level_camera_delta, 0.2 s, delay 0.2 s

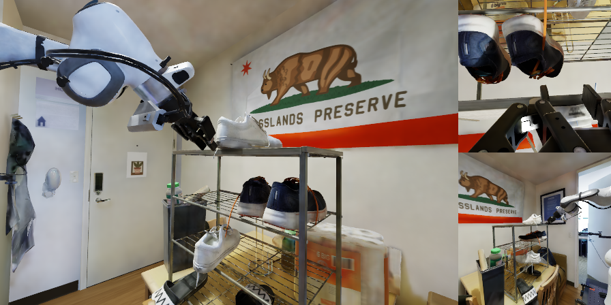R -60 -30 506, 51 63 58, -72 -5 69, 44. Camera 601, 0 -3 100, 100 -2 0

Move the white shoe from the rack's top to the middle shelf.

R526375515494509492499
